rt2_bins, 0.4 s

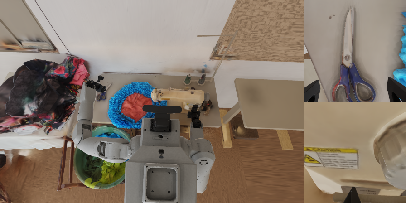R 486 -321 72, 89 -1 -46, -1 -100 -1, 0. L 659 517 118, 43 -20 -88, -44 -90 -1, 76. Camera -185 41 1474, 47 0 -88, 2 -100 1

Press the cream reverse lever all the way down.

0 129 128 118 128 129 128 255 128 128 128 128 128 128 36
